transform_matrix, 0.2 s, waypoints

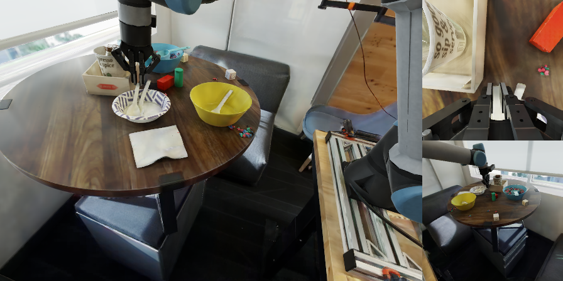R 740 28 66, 10 0 -99, -89 -44 -9, 9. Camera 379 510 357, 17 -73 -67, -94 -32 11
matrix: 0.435 -0.895 0.102 0.740 -0.899 -0.437 -0.003 0.028 0.047 -0.090 -0.995 0.066; gripper: 0.009

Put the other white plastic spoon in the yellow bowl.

matrix: 0.440 -0.893 0.098 0.740 -0.896 -0.443 -0.008 0.029 0.051 -0.084 -0.995 0.073; gripper: 0.000
